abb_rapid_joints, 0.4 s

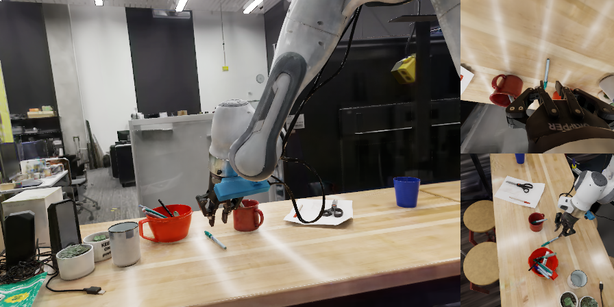R joints 17 16 -12 -132 -24 169 42, 608 71 73, 36 -8 -93, 23 97 1, 32. Camera -28 544 354, 76 -64 -12, -65 -76 -7
MoveAbsJ [17.1,15.6,-11.6,-132.0,-24.0,169.0,42.1], vmax, fine, tool0;
g_MoveTo 32.4;

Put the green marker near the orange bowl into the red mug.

MoveAbsJ [25.0,19.2,-20.6,-134.2,-33.0,176.9,51.3], vmax, fine, tool0;
g_MoveTo 32.5;
